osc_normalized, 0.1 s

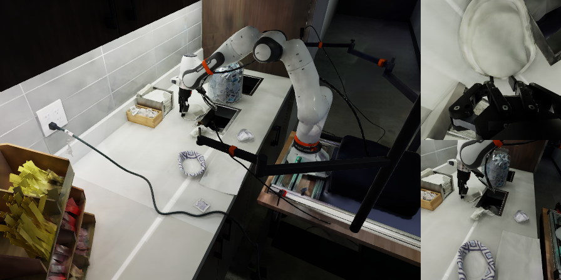R 696 28 23, 12 12 -99, -74 67 -1, 40. Camera -102 1189 928, 37 -70 -62, -88 -48 2

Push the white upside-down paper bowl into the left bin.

[-0.006, -0.040, -0.001, 0.006, 0.002, -0.113, 0.10]
